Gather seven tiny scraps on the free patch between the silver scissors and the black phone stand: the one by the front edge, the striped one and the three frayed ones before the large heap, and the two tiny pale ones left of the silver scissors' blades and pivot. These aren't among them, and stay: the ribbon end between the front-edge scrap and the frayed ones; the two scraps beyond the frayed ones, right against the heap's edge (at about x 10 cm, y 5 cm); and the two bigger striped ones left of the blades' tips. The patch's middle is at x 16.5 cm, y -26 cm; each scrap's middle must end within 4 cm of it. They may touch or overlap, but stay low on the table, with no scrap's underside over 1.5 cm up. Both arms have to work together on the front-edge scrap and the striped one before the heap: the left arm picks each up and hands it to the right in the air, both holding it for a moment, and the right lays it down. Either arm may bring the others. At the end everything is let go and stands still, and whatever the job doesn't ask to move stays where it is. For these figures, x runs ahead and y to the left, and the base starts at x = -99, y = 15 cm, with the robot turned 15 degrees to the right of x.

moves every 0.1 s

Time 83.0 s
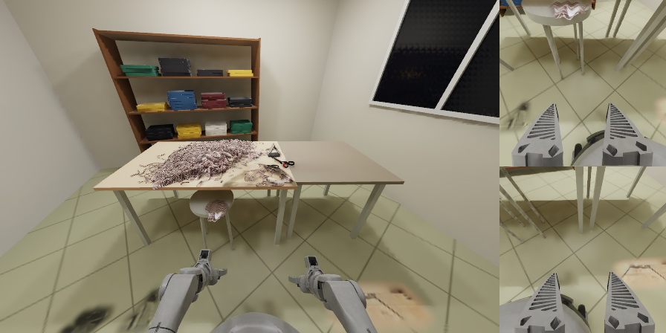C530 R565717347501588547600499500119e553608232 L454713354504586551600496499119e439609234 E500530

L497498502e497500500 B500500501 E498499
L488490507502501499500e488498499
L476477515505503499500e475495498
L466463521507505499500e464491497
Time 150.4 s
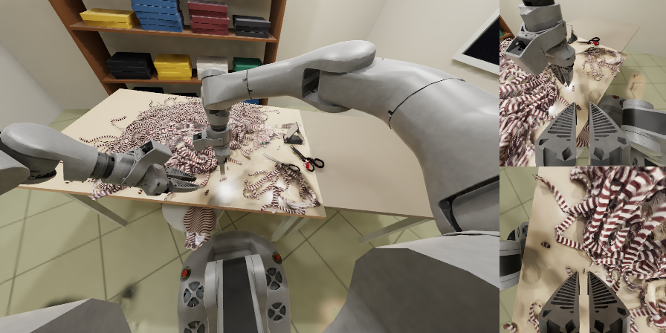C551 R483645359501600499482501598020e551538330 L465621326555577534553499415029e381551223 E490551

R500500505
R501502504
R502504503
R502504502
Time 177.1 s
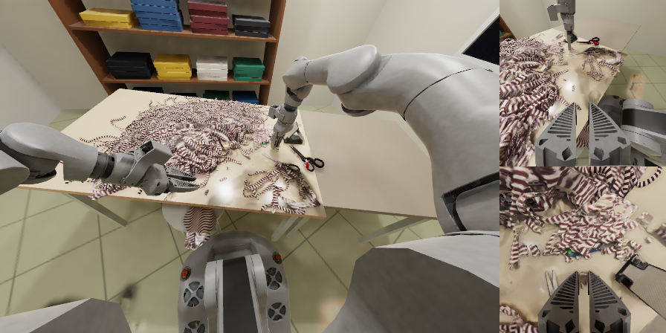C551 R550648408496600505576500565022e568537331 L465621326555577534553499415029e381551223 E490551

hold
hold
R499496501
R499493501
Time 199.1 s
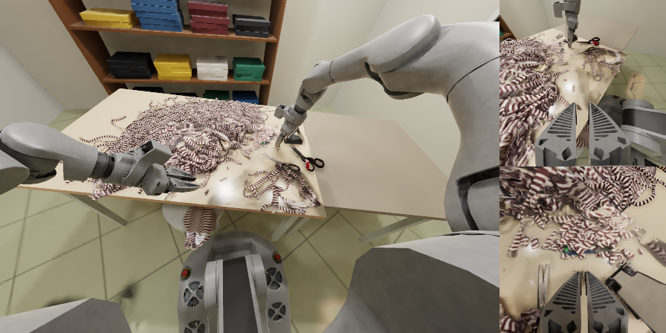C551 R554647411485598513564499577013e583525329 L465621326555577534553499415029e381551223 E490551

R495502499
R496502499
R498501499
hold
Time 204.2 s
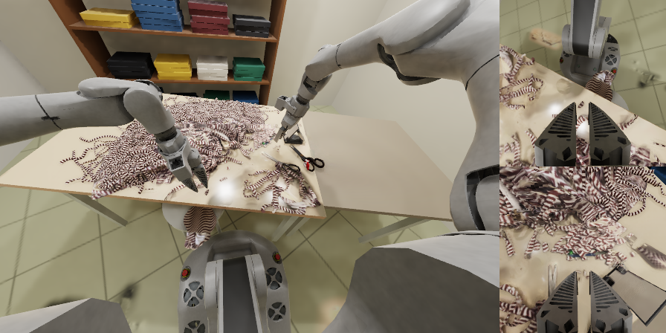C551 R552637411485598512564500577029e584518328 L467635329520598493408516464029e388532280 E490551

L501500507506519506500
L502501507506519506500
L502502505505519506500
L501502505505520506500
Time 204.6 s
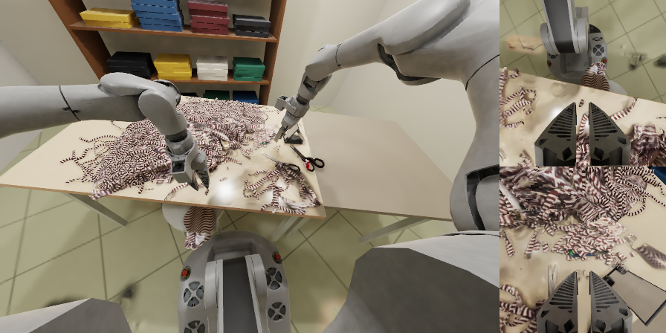C551 R552637411485598512564500577029e584518328 L467636330511599496401510490029e393528288 E490551

L501502506505520506500
L502503505505519506500
L502503504505519506500e515485517
L501504504504519506500e516483517
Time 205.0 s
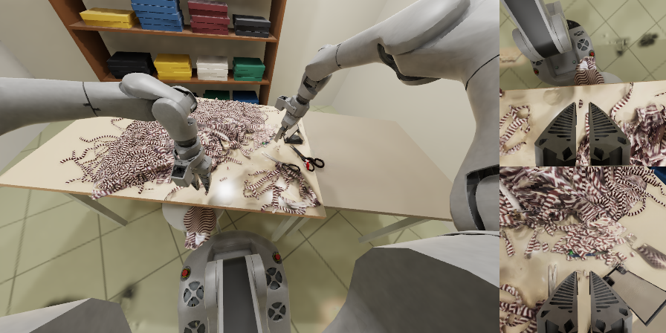C551 R552637411485598512564500577029e584518328 L467639331501600500401501517029e398525294 E490551

L502500508504512503500
L503502506502504501500
L502505503e507488506
L501506502e508484507
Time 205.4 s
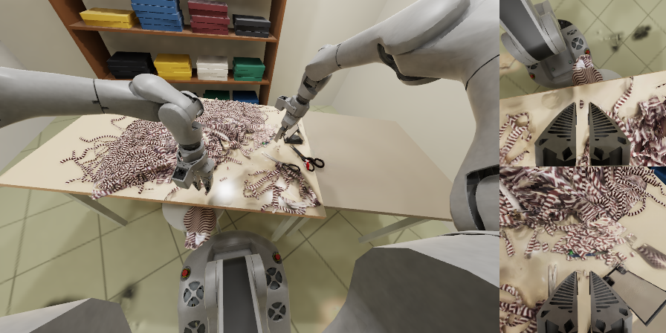C551 R552637411485598512564500577029e584518328 L468641331500600501403499524029e401522297 E490551

L501499510
L501501508
L501503505
L501504503e509485506
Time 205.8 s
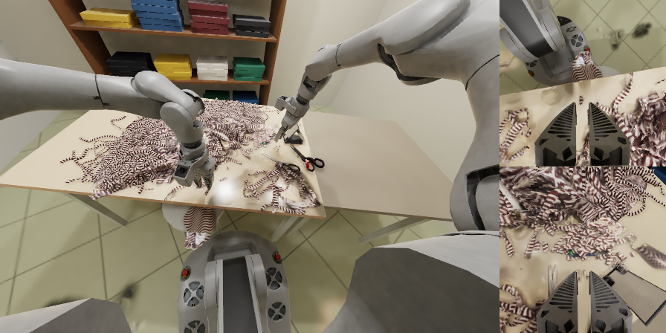C551 R552637411485598512564500577029e584518328 L469642332500600501403499524029e403519298 E490551

L501505502e510482506
L502497511
L501499508
L500502504
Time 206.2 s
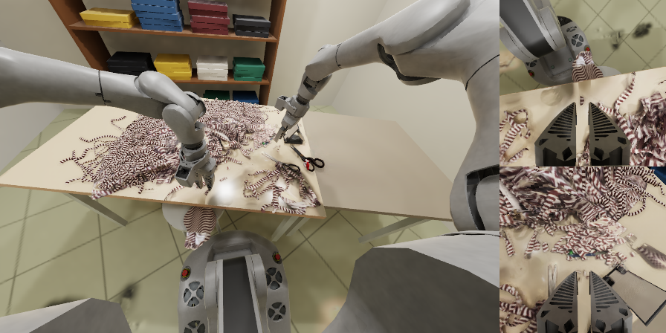C551 R552637411485598512564500577029e584518328 L469642334500600502403499524029e406515300 E490551

L500503503e507489504
L500504502e509488505
L501499509
L501501507
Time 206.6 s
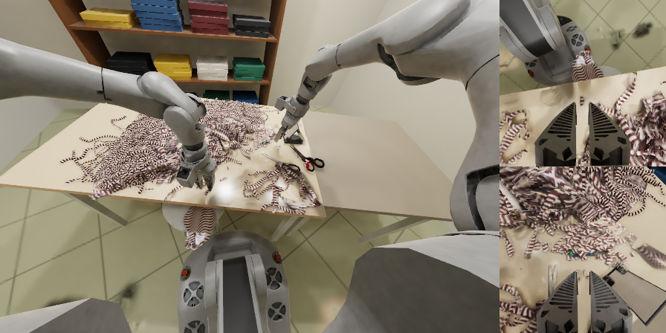C551 R552637411485598512564500577029e584518328 L469643334500600502403499524029e408512301 E490551

L501502504
L501503503
L500504502e506495503
L500503502e506493503
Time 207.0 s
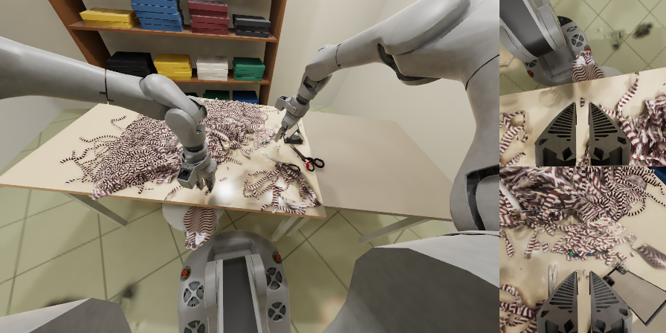C551 R552637411485598512564500577029e584518328 L469645334500600501403499524029e409512302 E490551

L501499506
L500499504
L499500502
L500500502
L500501502
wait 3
L500502501500500500493
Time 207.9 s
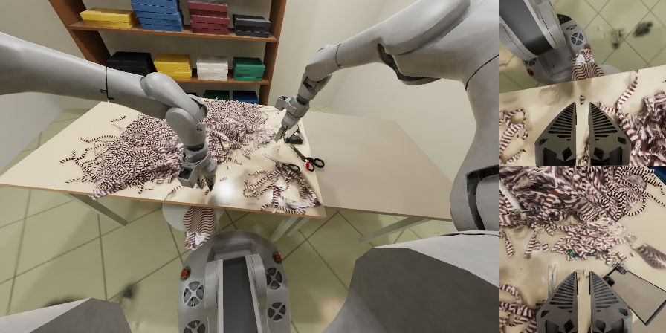C551 R552637411485598512564500577029e584518328 L470644335499600502403499524028e410511302 E490551

L500504501500500500493
L500506501
L501506500
L501505499
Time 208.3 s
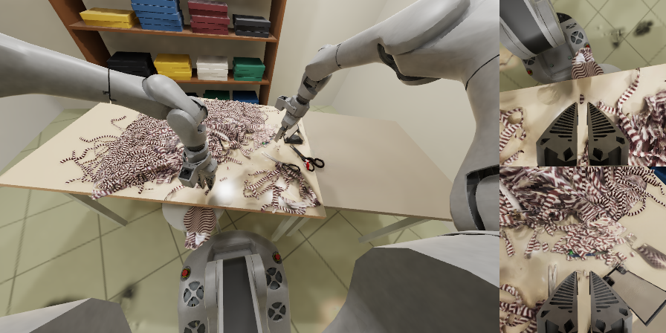C551 R552637411485598512564500577029e584518328 L470646336499600503403499524022e410512302 E490551

L500505498
L500505499
L500505499
L500505499
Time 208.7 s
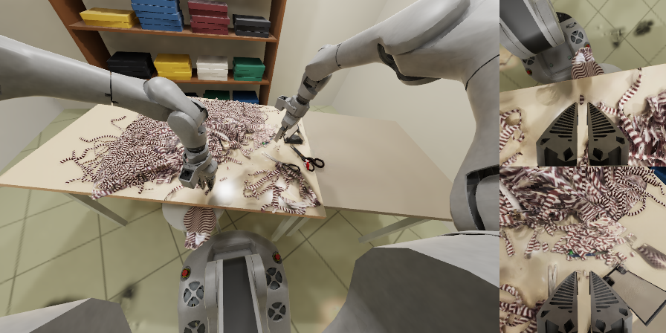C551 R552637411485598512564500577029e584518328 L470647336499600503403499524022e411512303 E490551

L500504498e503498502
L501504498e504498502
L501502502
L501502501
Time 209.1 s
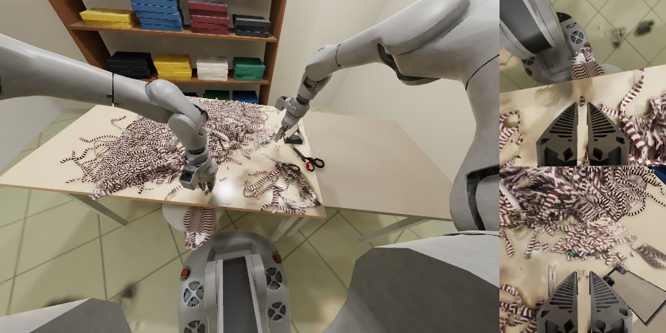C551 R552637411485598512564500577029e584518328 L470648335499600502403499524022e411512303 E490551

L500502500
L500503499
L500504499
L500504499
L500503499
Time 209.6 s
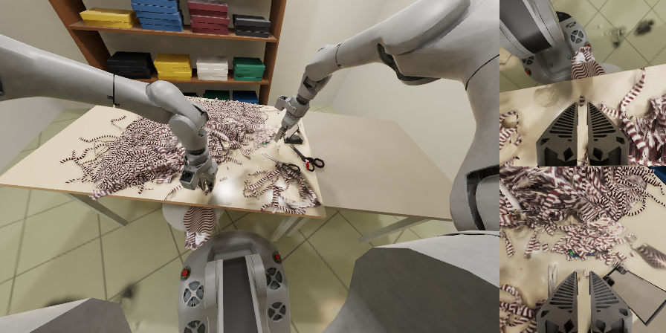C551 R552637411485598512564500577029e584518328 L470649336499600502403499524022e411512303 E490551

L500503499
L500503499
L500503499
L501502499
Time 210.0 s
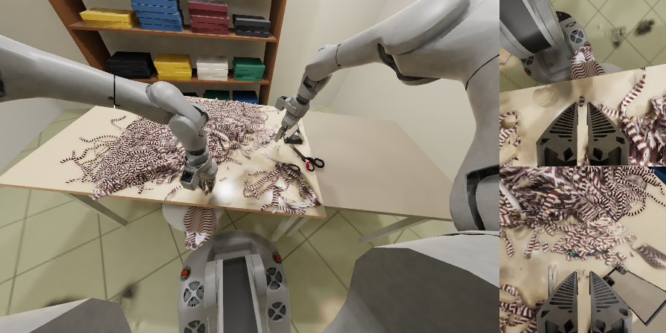C551 R552637411485598512564500577029e584518328 L470649336499600503403499524022e412513303 E490551

L501502499
L500502499
L500502499
L501502499
L501502499
L500502499
L500502499
L500502499
L500502499
L500502499
L500502499
L500502499
L500502499499499500495
L500503499499499500495
L500503499500500500495
L499502498500500500495
